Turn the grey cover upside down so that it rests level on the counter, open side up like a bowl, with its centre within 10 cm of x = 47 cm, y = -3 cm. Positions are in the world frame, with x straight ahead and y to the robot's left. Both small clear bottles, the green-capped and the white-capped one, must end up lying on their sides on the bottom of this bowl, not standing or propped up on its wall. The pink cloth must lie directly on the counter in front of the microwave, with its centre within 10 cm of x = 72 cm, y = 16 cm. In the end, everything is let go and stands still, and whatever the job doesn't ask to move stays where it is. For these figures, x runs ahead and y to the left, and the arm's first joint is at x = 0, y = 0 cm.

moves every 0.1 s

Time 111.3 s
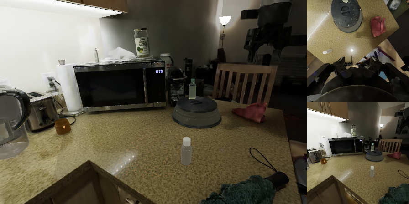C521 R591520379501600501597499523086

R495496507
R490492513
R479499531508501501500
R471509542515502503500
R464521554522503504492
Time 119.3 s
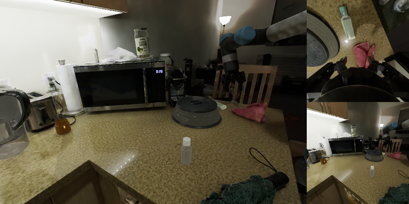C521 R613568448511594469597496524075

R544484445524513507511
R539495452521512506510
R532500460520510505500
R519507476514507503500
R511509486511505503500
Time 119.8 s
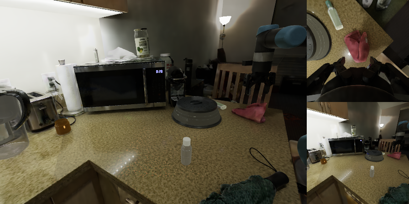C521 R627568430501600496600499508085

R504506496505503501500
R502501498503502501500
R500497500
R500498500
R500498500
R500498500
R500498501
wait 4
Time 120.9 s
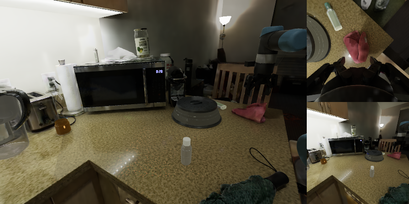C521 R628569429500600500600500506085

R504511503500498500500
R508522506500496500500
R508539505500496500500
R505547503500497500500
R501543500
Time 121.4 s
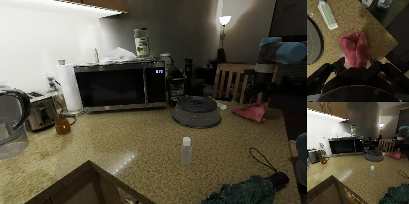C521 R630582431500600501600500510085

R500531500
R500515499499500500460
R500508498499500500460
R500502498499499500460
R500502499499499500460
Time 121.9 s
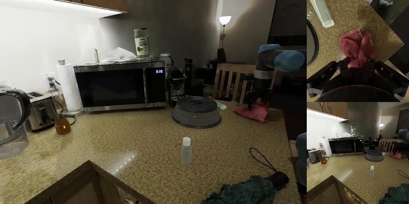C521 R630587431500600501599500511046

R500502499499500500460
R500502499499500500461
R500501499499500500467
R500501499499500500467
R500502499499500500467
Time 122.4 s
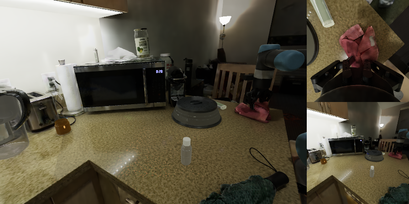C521 R630587431500600500599500510033

R500502499
hold
hold
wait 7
R500490499
R500479499
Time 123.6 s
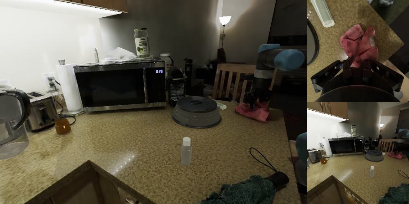C521 R630586431500600500599500510033

R496455499500502500490
R492441498500505500472
R471437495501510500471
R452446492501513500471
R434459489501515500490
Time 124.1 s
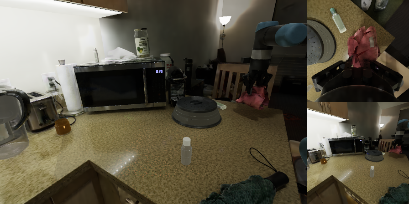C521 R619562429500600500600500497029

R430466489500515500490
R426476488500515500472
R424480488500514500472
R423485487500513500472
R423487487500513500490
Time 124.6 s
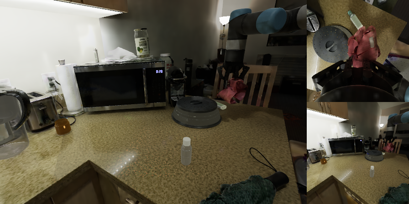C521 R589552424500600500597500477028

R423491487500513500490
R422494487500514500490
R422497487500513500490
R422499487500513500490
R422502487500513499490
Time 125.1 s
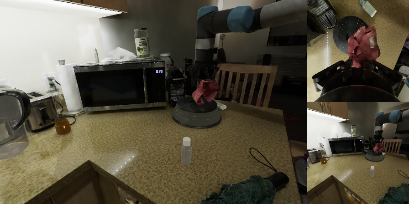C521 R550550418499600500589501455028

R422505487499514499490
R423509487500514500490
R423512487500513500490
R424517487500513500490
R424520487500514500490
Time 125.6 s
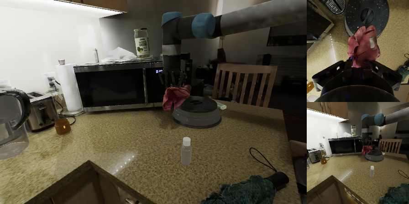C521 R516554412500600500577500437028

R428529487500514500490
R430535487500514500490
R441547490500514499490
R451555492500514500490
R472556495500509500490
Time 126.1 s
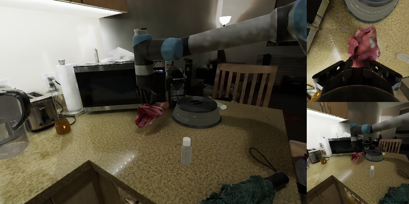C521 R489573408500600500561500421028

R485550497500505500490
R497535498
R498526498
R500513498
R500508499
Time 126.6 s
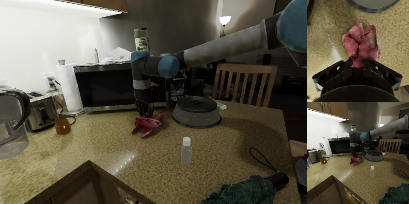C521 R487585408499600500559501419028

R500505498
R500505498
R501505498
R501505499
R501505499
R501504498
R501504498
R501505499
R501504499
R501504499
R501504498
R501506498499500499540
R502508498499500499540
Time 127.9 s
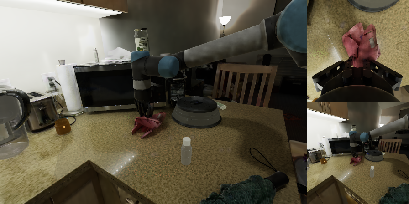C521 R487585408499600500559501419033

R502508498499500499540
R501506498500500499540
R501493499500500500536
R501481499500500500524
R503457500498500502513
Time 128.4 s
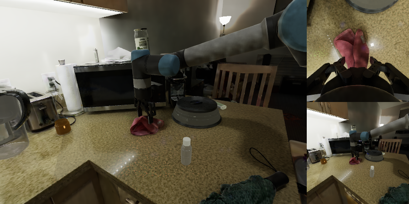C521 R487582407500600500559500419085

R504441502497501505500
R524438511493503512500
R542447520490504518500
R560461528488505522484
R563468530489505522484
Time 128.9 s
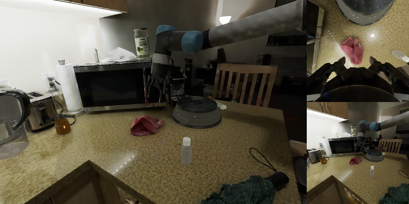C521 R500562413481597488555501416083

R567479531489505521468
R568482531489504520481
R569490532489504520466
R569493532489505521481
R568501531489505521475
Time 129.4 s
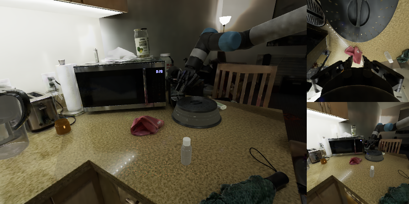C521 R531556428450583475547502412033

R566506530488505522489
R555516525489504519491
R544521520490504517500
R524522511494503511500
R512520506496502508500
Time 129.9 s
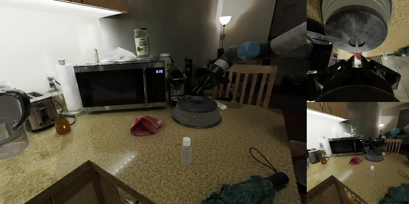C521 R554562438427560468541500409022

R502512501498501504500
R501506500
hold
hold
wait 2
R500511501
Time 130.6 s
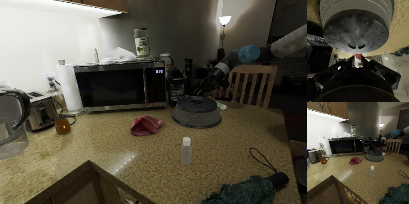C521 R554565439424557467540500408022

R499520502
R499527502
R499527501500499500500
R500522500
R500517500
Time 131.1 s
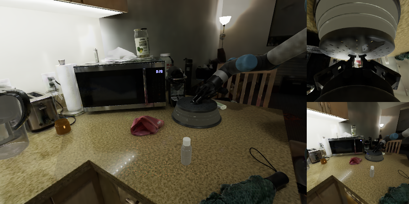C521 R554575439425557467540500409022

R500508500500500499478
R500504500500500499478
R500501500500500499481
R500501500500500500487
R500501499500500500488
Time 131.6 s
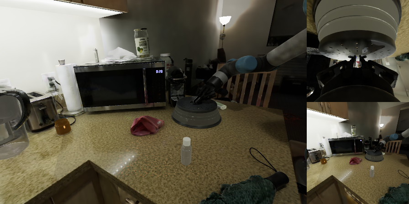C521 R554576440425557467540500408012

R500502499500500500488
R500502499500500499489
hold
hold
hold
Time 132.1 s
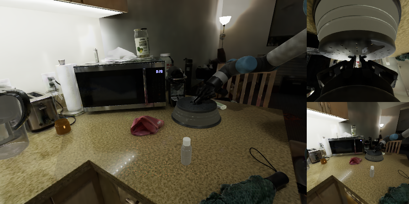C521 R554577440425557467540500408011

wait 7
R501492498501499499490
R502482498501499497490
R508471492506499486490
R512465488511499476490
R516464483515499469490
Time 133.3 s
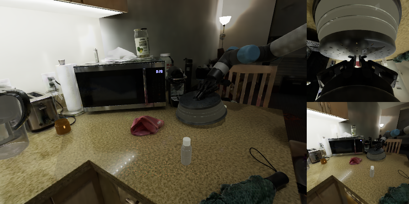C521 R557568436438573471541499409011

R517465483516499468490
R517470482516500467490
R517473483517500467490
R517480483516500467490
R518483483516499467490
